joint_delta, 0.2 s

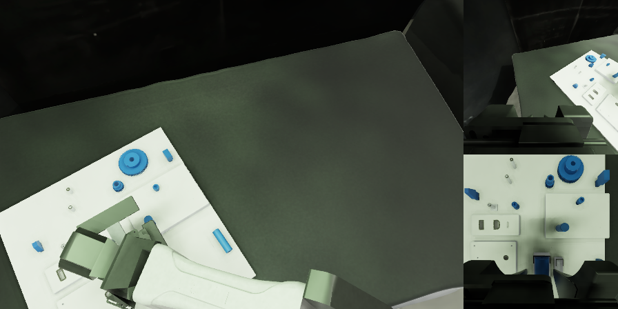R joints 54 123 97 -48 12 36, 270 104 41, 33 9 -94, 27 -96 0, 56. L joints 51 108 88 -49 47 62, 331 509 134, 72 -26 -64, -34 -94 0, 25. Camera 140 -7 754, 41 -12 -90, -29 -96 0

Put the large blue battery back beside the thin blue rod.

R499498497500501500457 L500500500500500500501
